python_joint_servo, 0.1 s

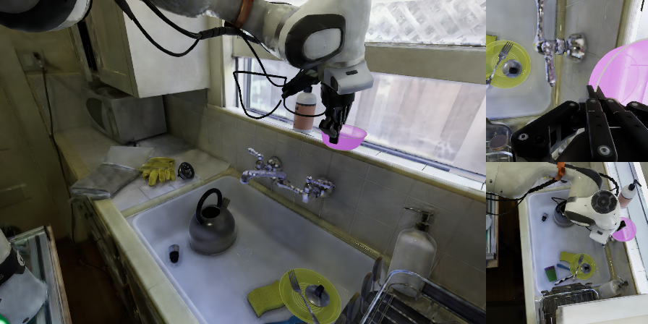R joints -28 30 9 -80 6 127 59, 739 -251 322, 31 5 -95, 94 11 31, 3. Camera 173 -534 559, 58 67 -47, 76 -65 1
arm.servo_j([-0.489, 0.531, 0.155, -1.397, 0.102, 2.214, 1.031])
arm.gripper.move(0.003)

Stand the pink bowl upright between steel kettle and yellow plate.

arm.servo_j([-0.504, 0.478, 0.165, -1.453, 0.127, 2.219, 1.012])
arm.gripper.move(0.000)
